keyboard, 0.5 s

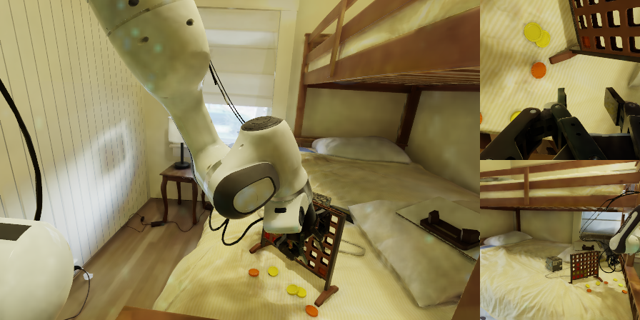R 185 357 447, 43 88 20, 81 -47 36, 44. Camera 641, 2 30 95, 100 -5 0

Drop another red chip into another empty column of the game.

> a6 f40 s8 k15 q14 l4
